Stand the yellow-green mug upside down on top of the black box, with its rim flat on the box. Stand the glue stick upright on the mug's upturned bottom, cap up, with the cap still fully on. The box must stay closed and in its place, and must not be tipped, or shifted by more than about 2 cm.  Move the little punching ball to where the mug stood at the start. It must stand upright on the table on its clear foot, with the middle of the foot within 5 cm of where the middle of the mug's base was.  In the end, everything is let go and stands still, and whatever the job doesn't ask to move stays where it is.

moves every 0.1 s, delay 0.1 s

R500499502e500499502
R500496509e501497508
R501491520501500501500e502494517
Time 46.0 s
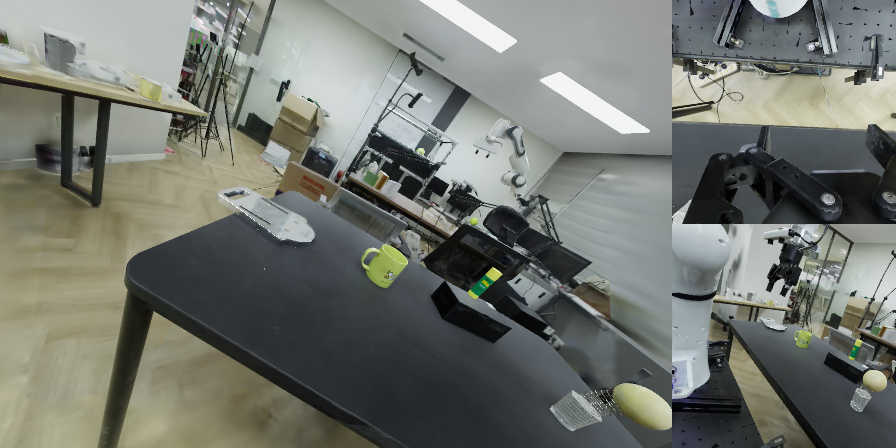C521 R608500262501596473402506517085e601403164

R502485535502499501500e504490529
R504481551503499501500e506487542
R507478565503499502500e508484556
R511478577503499502500e510484568
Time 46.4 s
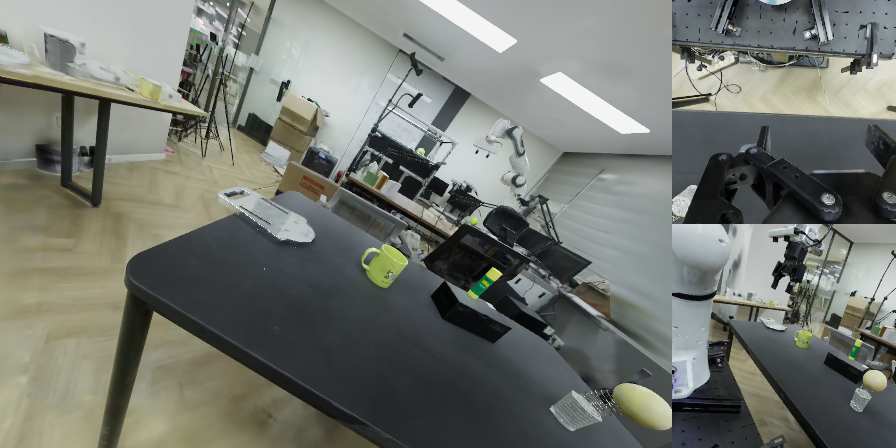C521 R608497268501597476401505516085e601401167

R516480588503500502500e512486580
R521483597503499502500e515490589
R526487605503499502500e518496597
R531493611503499501500e520503602
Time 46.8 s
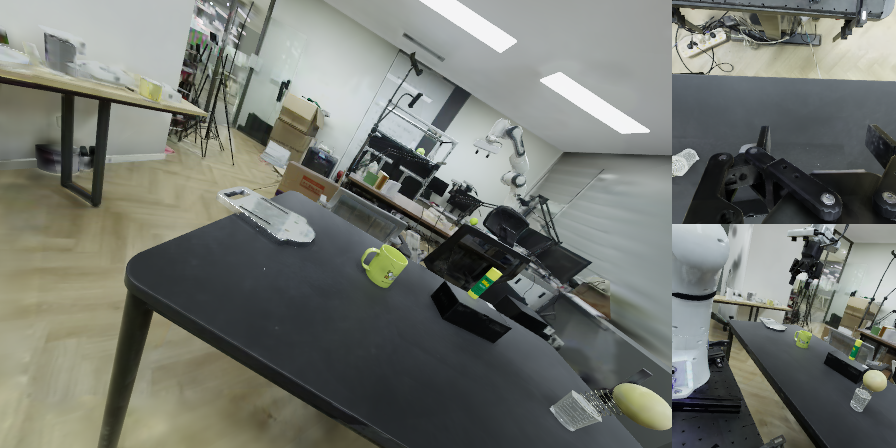C521 R610489293498598482401501517085e604398187

R535500615504500501500e522512605
R539507617504500500500e524522607
R542515617504500500500e525531606
R545522615504500499500e526541603
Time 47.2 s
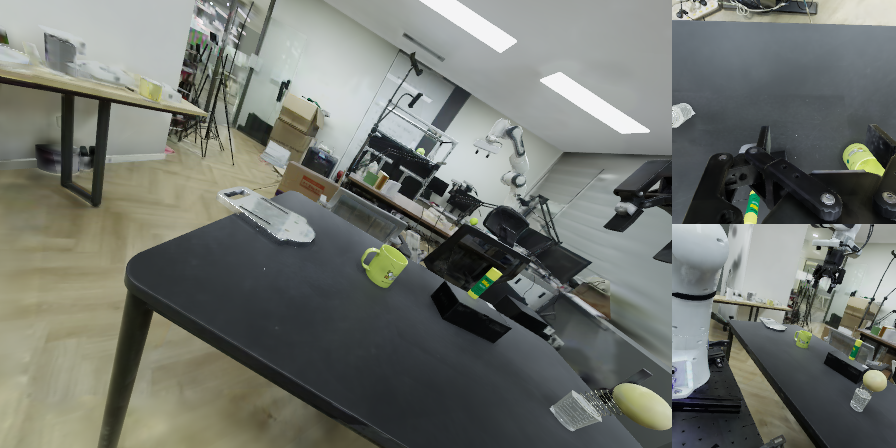C521 R619488323496599488402498518085e610400213

R547529611505500499500e527550598
R549536604505501499500e527557592
R551541597505501499500e526564584
R552544588505501498500e525568576
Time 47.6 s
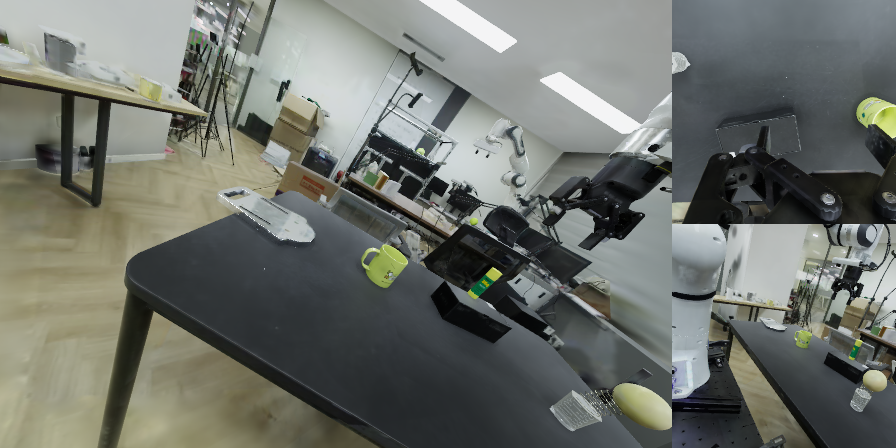C521 R631496352496600494402497521085e617411238

R551546579505501497500e524571567
R548546570505501497500e522572558
R545545560505501497500e519570549
R541542551505500496500e516566541
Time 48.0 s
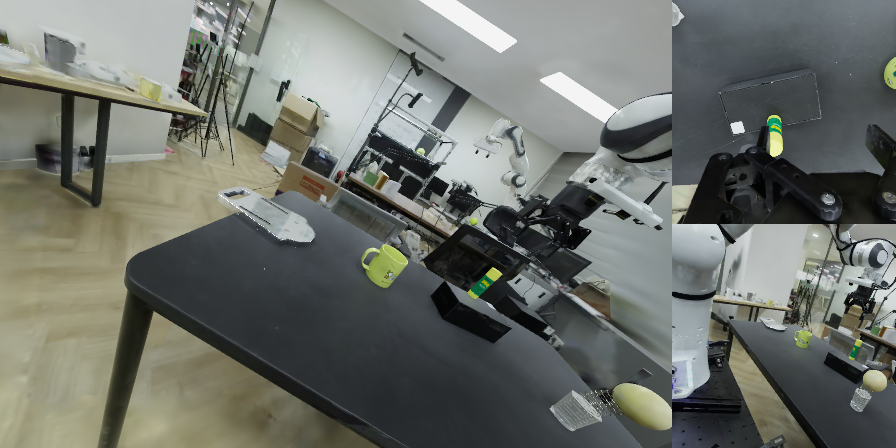C521 R644510372497600498403497523085e623428256

R537537543504500496500e514561533
R531531535504500496500e511553526
R525524527503499497500e508544520
R520516519503499497500e506532513
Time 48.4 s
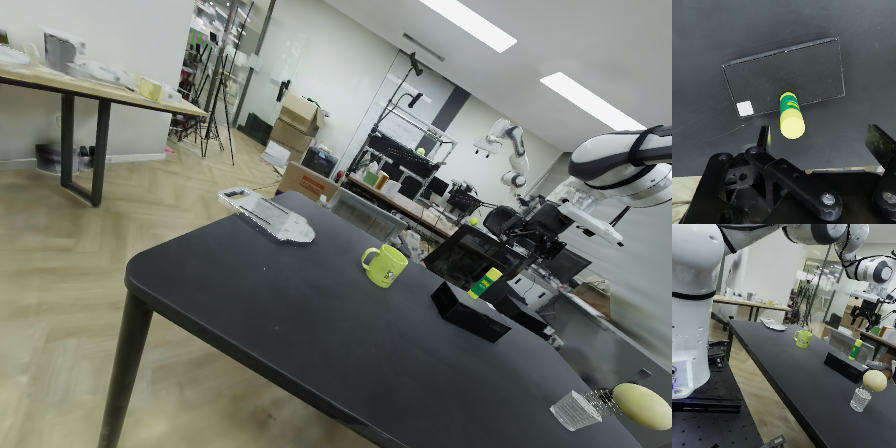C521 R653521383498600501403498525085e627442264

R514508513502499497500e504521508
R510503508501498498500
R508500505
R506500503
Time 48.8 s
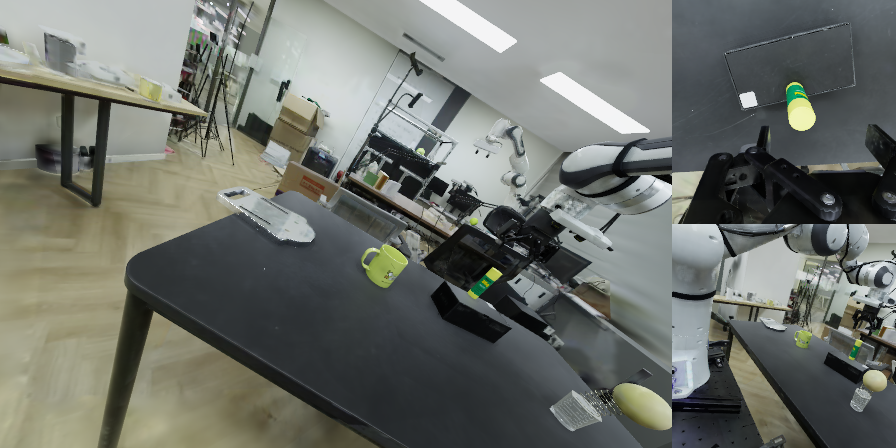C521 R655524386500600503403499525085e628448267

R505501501
R505502500
R504502500
R503502499
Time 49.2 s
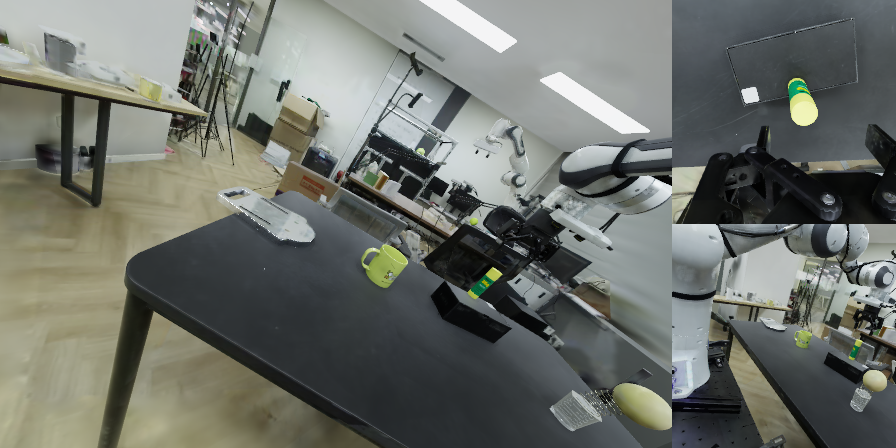C521 R656524387501600504403500524085e628449267

hold
hold
R499499499
R498499499
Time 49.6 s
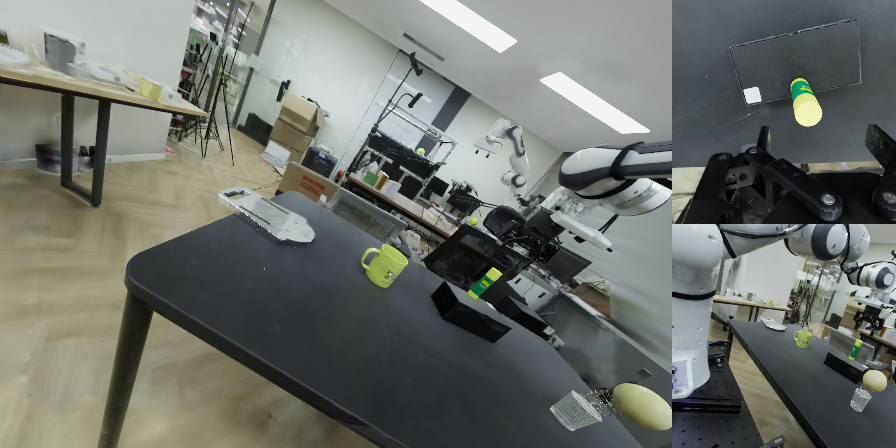C521 R657525387500600503403500523085e629451267

hold
hold
hold
hold
R502512498500501500476
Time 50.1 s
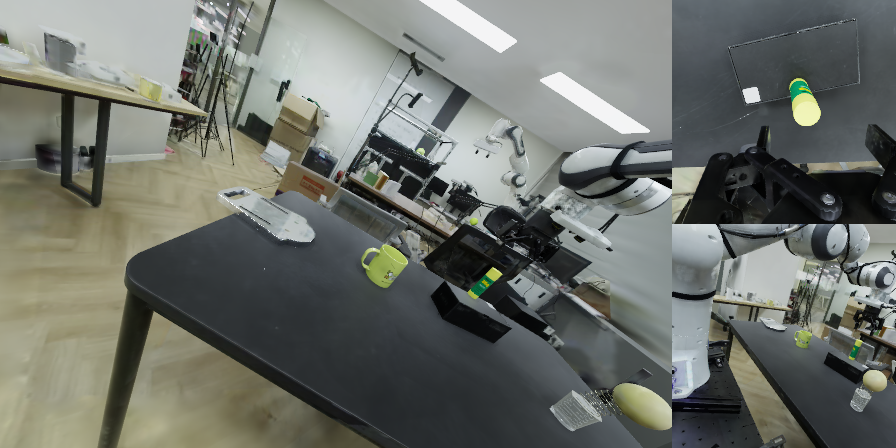C521 R657525387500600503403499523085e629451268

R504525496500501500476
R504535497500501499479
R504537499501501499489
R503534501
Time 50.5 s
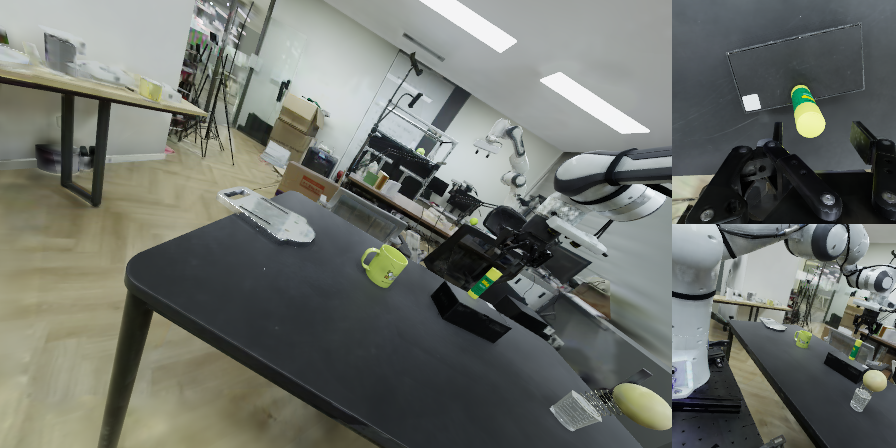C521 R657530385500600501403500523061e629451268

R503523502
R503517503
R503513503
R503512503
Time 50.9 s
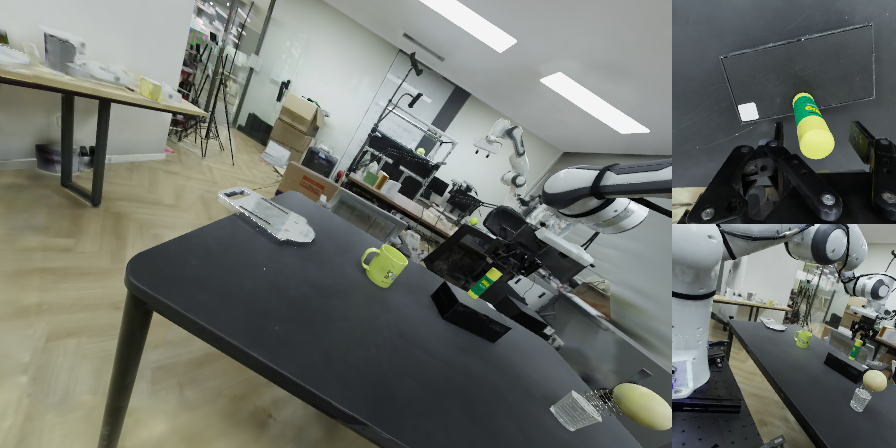C521 R657538385500600501403500523060e629453268

R503513503
R503511503
R503511503
R504511503
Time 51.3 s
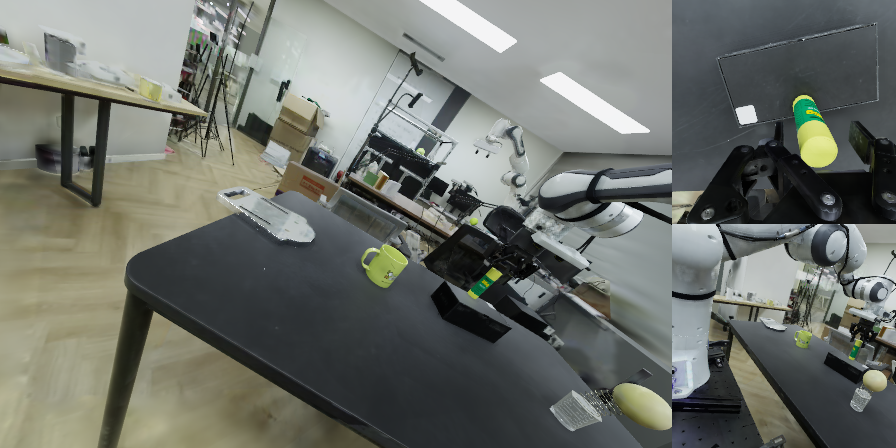C521 R657541385500600501403500523060e629454269

R504512503
R504510503
R504507503
R504505503
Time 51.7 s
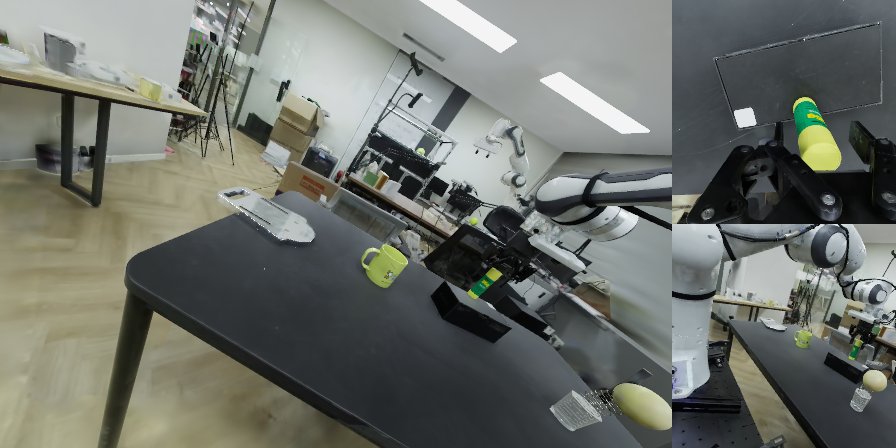C521 R657543385500600501403500523060e629455269

R504503503
R503502501
R502501500
hold
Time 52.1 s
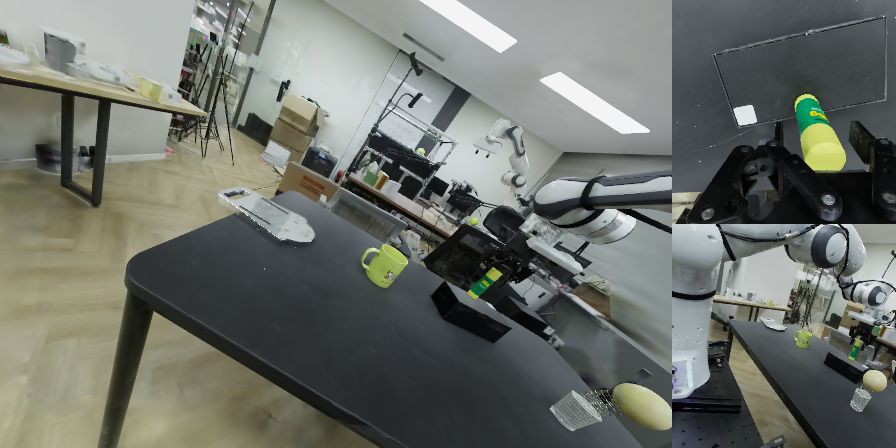C521 R658544386500600503403500523060e629455269

R500498498
R499497498
R499497498
R499497498
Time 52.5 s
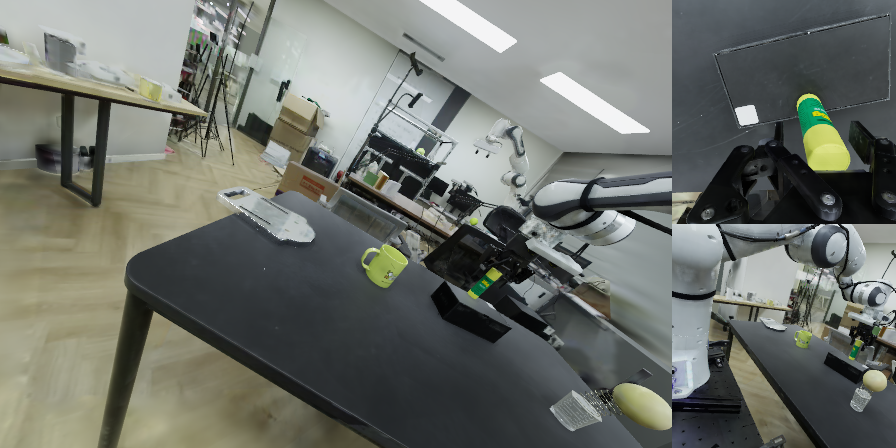C521 R658545386501600503403500524060e630455269

R499498499
hold
hold
hold
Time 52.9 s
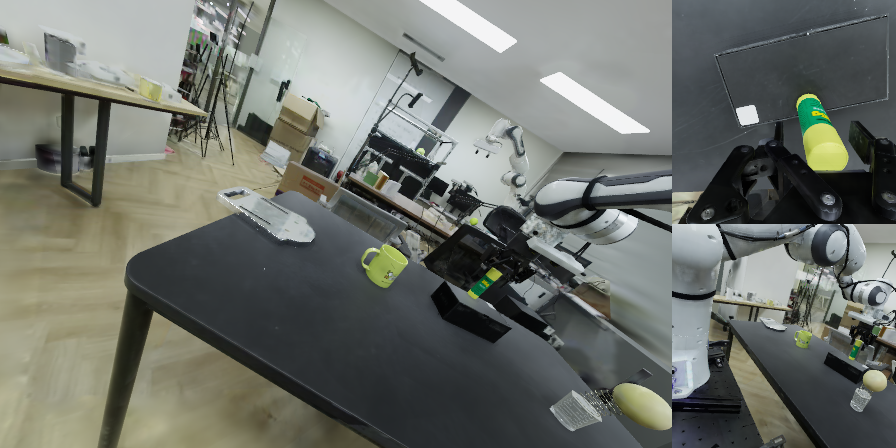C521 R658544386501600503403500524060e629454269

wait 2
R500499500500500500460
R500499500500500500460
R500498500500500500460
R500498500500500500460
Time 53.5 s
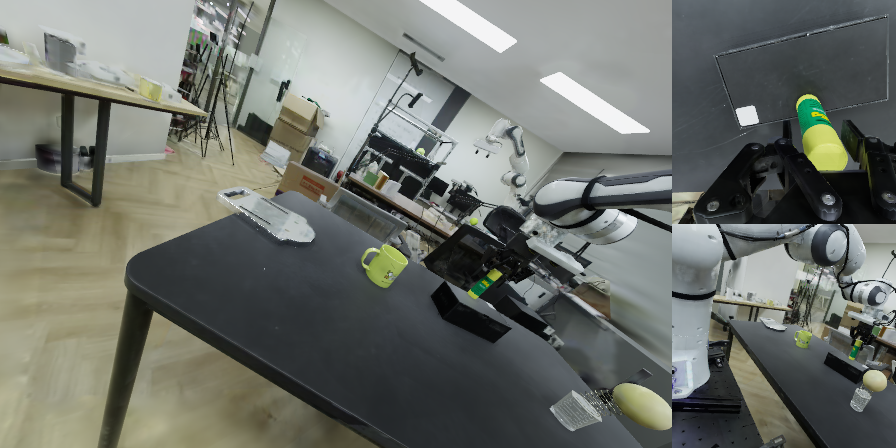C521 R658544386501600503403500524042e629454269

R499498500500500500463
R499498500500500501470
R504487497500500501470
R508477495500500501470
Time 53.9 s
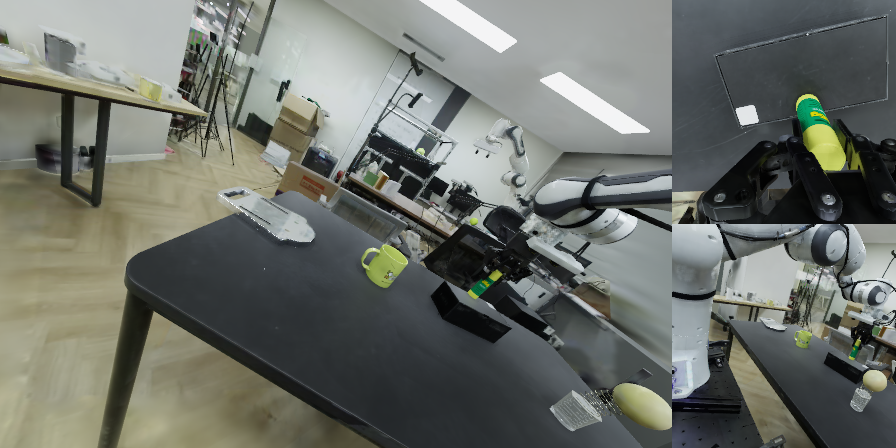C521 R658544386501600503403500524031e629454268

R520477488
R528482481
R524490480
R524498480498498502490
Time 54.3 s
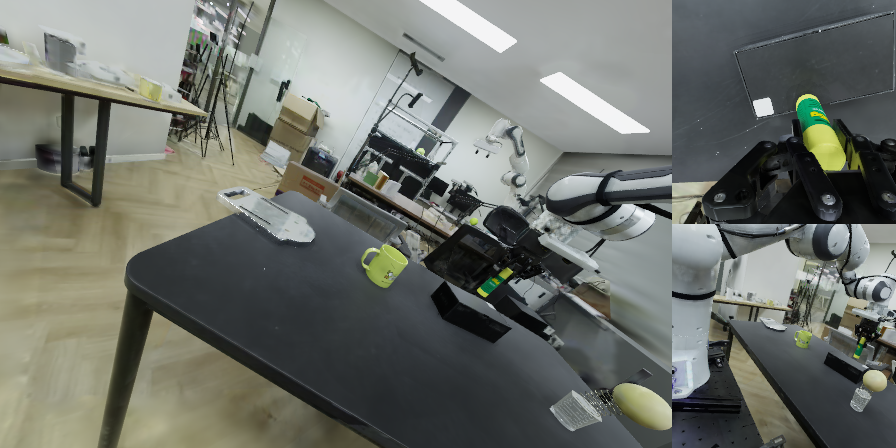C521 R664538384503600504404501526031e631451267

R520502482499497502490
R516503485499497502490
R514506489500496502490
R511507493501496502490
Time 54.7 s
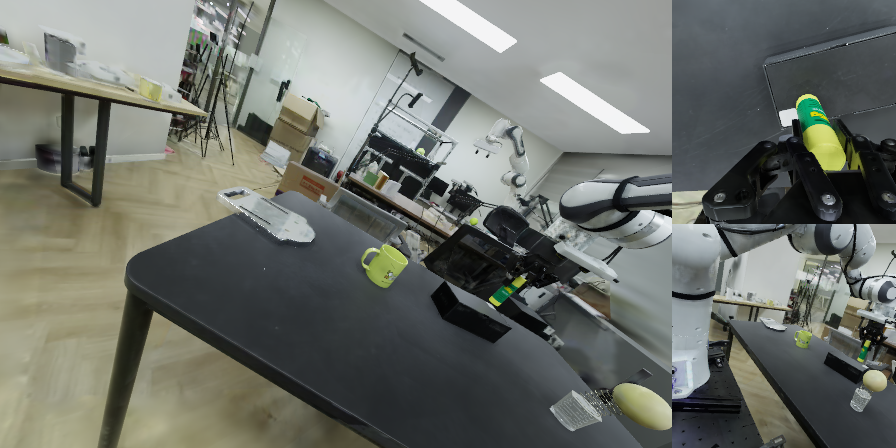C521 R671538379502600502404502527031e633448265

R508508495502497502490
R505506498502497502490
R502505499502497502490
R500505501502497502490
